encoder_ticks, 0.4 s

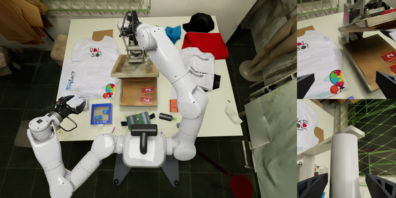R joints 56 -87 -35 -50 69 17 45, 586 86 747, 74 49 -47, 54 0 84, 47. L joints -9 50 -21 -123 -69 47 -56, 262 417 491, 78 -31 -55, -38 -93 -2, 90. Camera -15 -31 1343, 32 2 -95, 2 -100 -1
2687,1061,1644,1476,2833,2243,2558,47,1950,2614,1814,645,1260,2588,1409,90

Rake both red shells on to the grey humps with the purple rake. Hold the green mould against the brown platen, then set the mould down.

2690,1065,1644,1474,2831,2240,2554,50,1950,2614,1814,645,1260,2588,1409,90
